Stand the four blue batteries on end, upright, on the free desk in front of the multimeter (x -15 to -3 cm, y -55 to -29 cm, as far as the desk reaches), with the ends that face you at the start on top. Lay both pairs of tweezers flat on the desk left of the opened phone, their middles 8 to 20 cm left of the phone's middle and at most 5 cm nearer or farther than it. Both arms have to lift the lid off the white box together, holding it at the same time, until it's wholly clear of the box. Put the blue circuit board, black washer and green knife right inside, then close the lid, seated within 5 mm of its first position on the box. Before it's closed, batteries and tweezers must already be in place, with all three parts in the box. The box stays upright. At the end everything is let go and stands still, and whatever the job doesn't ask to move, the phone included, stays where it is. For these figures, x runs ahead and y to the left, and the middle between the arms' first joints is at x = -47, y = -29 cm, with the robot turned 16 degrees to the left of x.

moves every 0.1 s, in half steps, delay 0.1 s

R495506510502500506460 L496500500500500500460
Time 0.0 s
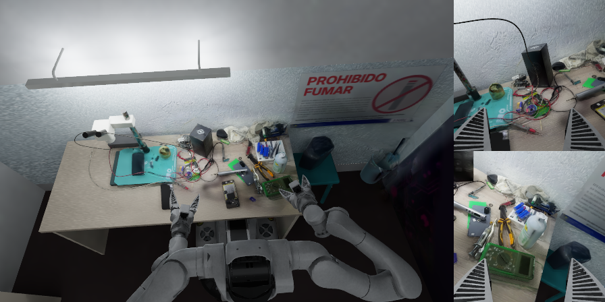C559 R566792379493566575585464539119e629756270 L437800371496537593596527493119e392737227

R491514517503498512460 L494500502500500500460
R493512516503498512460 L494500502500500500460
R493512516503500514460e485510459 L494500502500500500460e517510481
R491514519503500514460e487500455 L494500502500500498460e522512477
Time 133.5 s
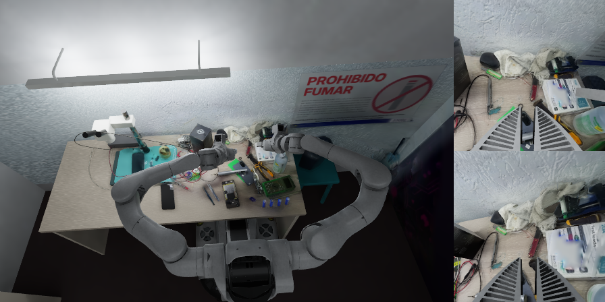C559 R532801441464580549593536509020e619716338 L497794429531575559595470489018e397715337

R528522504500504504500 L517518513e517488515
R530522506 L519520515498498496500e519484517
R532522508500502502500 L518502525502496494500
R532522506500502502500 L519508521500496494500
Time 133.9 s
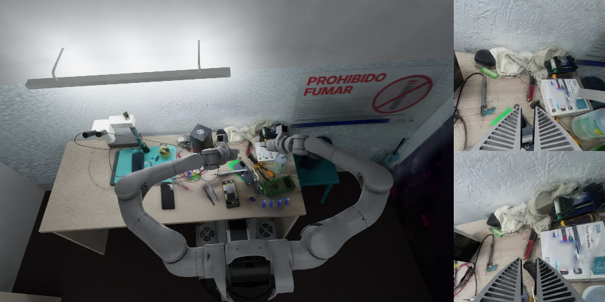C559 R537803442463578550592538508020e621719336 L500798431532575559594468490018e400714340

R532524506498504502500 L519520515
R524520504 L515516511500498498500e517492513
R522520504500502502500 L515516513500498496500e517490513
R526522504 L517506521502498494500
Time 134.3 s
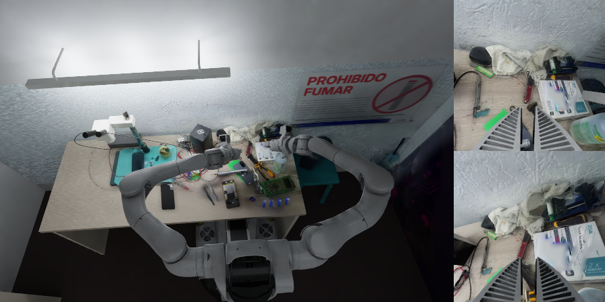C559 R541806444463578551592539506020e622720335 L503802434533574559593465492018e404715343

R532524506500502502500 L519512519
R532522506500502504500 L517518515500498496500
R532524504 L519520515498498496500
R532524504498504502500 L517522517498498496500e521502515
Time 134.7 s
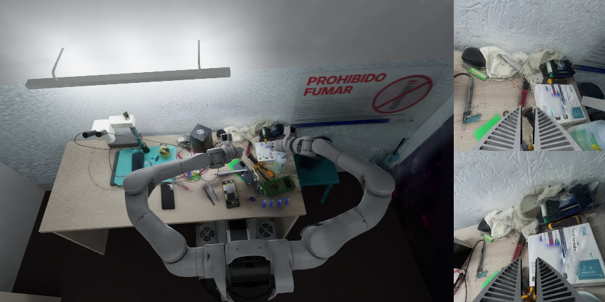C559 R546808446462576552591542505020e623722333 L507803437534573559592462493018e407716345

R524520502 L515516513
R524520502500502502500 L515510515500498496500
R526522504 L517512515500496494500
R530524504500502502500 L517520515
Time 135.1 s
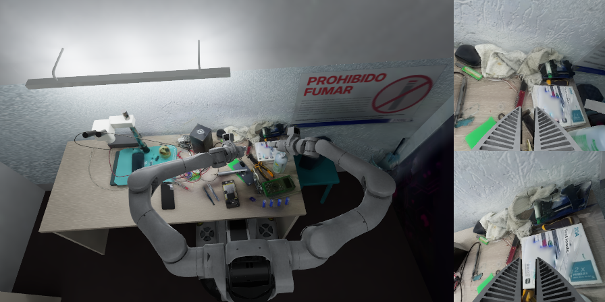C559 R550810447461576553590543504020e624723332 L510807440536572559591460494018e410717348

R530524504 L519520515500498496500
R532524504500502502500 L519520515
R532524504500504504500 L517522515500498496500
R524522502 L513518513
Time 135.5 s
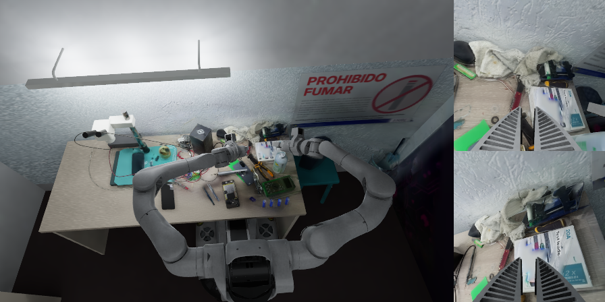C559 R556813449460574554589546503020e624725330 L514811443537571560590457495018e414720350

R526520504 L513518513500498496500
R528520506500502502500 L515518515
R530524504 L517520515500498496500e521508511
R532526502498502502500 L519520515500498496500
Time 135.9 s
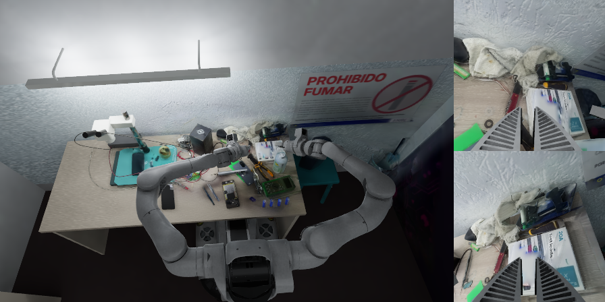C559 R560815450460573555588547501020e625726330 L517814446538570560589455496018e417722352

R530524504 L519518517500498496500
R530526502500502502500 L519518515498498494500
R522522500 L513518511
R524520502 L513516511498498496500
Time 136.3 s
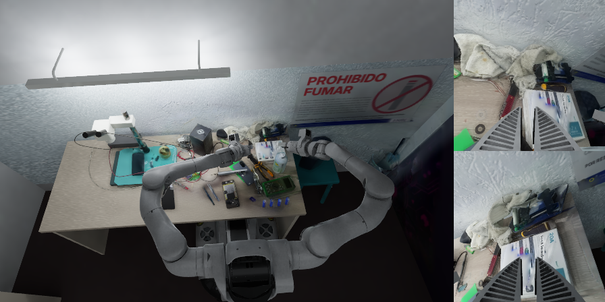C559 R565818451459573555587549500020e625727330 L520817449539569561588452497018e421724353

R528518506500502502500 L517518513
R530524506500502502500 L521520513500496496500
R528526502500502502500 L521518513500496496500
R526524502 L519518513500498496500
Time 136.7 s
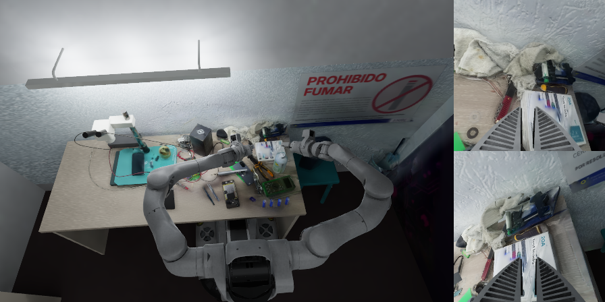C559 R569820453459571556586551499020e625728329 L523821451540568561587451498018e424727355

R526522502500502502500 L517514515500498496500
R524522502 L515514513
R516518499 L509506509
R508518501 L508508507500500498500e504518498
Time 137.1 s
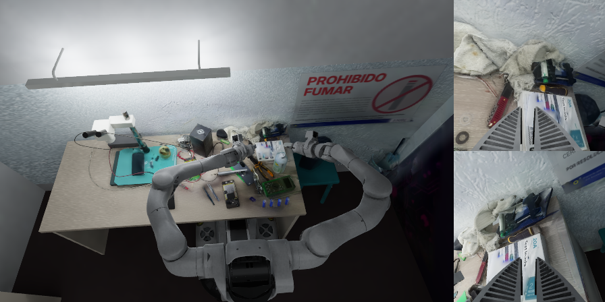C559 R573822454458571557585552498020e624730330 L526824454540568561586449499018e428729356

R504522500 L508512507e504520498
R504524500 L506524498
R506522502500502500500 L508518499
R504522502 L508514501
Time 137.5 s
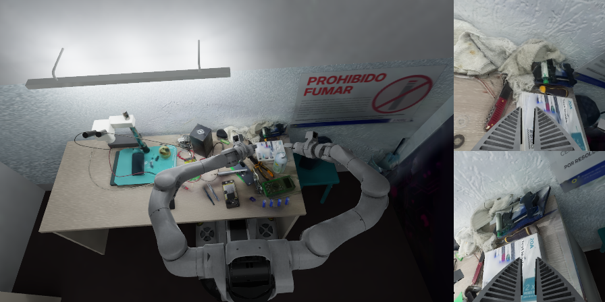C559 R574825455458571557585552498020e624731331 L527826455541567562586448500018e429732356

R504520500 L506514500500500498500
R502516500 L506514500
R504516500 L502512502
R502516500 L502510502
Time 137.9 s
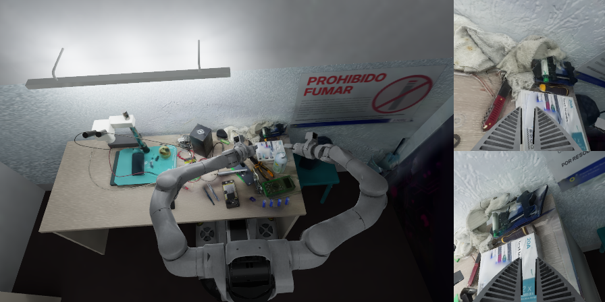C559 R574827456458571557585552498020e623731331 L528828455542567562585447500018e431733356

R502514500 L502510502
R502512500 L502510502
R502512500 L502508502
R502512500 L502508502
